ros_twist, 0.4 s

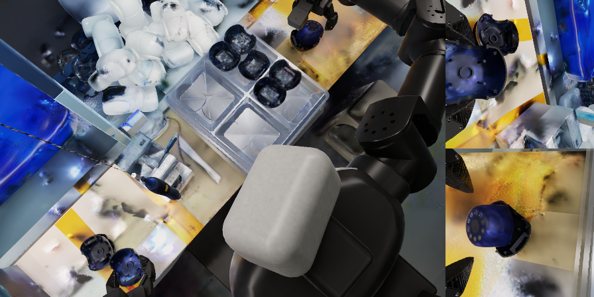R 356 -618 84, -13 -14 -98, 98 13 -15, 92. L 258 346 118, 69 -21 -70, -30 -95 -2, 76. Camera 161 48 1112, 12 -13 -98, -74 -68 0

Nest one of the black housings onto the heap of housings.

right_twist: {linear: {x: -0.001, y: -0.002, z: -0.038}, angular: {x: -0.02, y: -0.02, z: 0.02}}
right_gripper: {position: 0.092}
left_twist: {linear: {x: 0.102, y: 0.055, z: -0.004}, angular: {x: -0.01, y: -0.01, z: 0.00}}
left_gripper: {position: 0.064}
